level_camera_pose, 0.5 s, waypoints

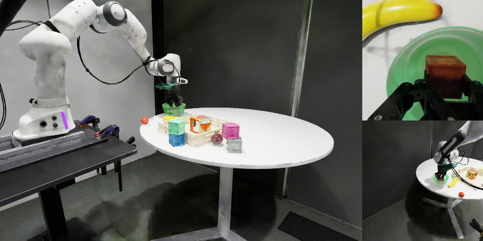R -46 306 1404, 1 100 0, -70 1 71, 48. Camera 355, 0 26 97, 100 0 0
R489577601501600500430501571048

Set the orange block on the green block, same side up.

R488552597501600499430501571008
